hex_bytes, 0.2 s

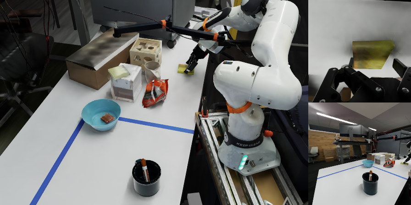R 177 969 1382, -49 86 10, -21 -1 -98, 88. Camera 987, 0 66 75, 100 0 0

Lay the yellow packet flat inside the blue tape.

802807812800800800002
